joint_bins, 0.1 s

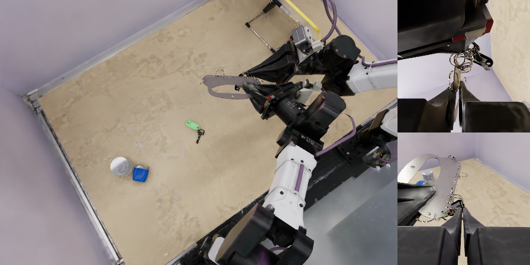R joints 23 91 34 67 -39 7, 344 -42 213, 48 87 12, 88 -48 -1, 2. L joints -68 101 67 4 -64 77, 312 -4 228, 97 0 -24, -23 25 -94, 5. Camera 159 252 809, 20 -14 -97, -55 -83 0

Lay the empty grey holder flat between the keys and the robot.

128 128 128 128 128 128 0 128 127 128 128 130 130 0
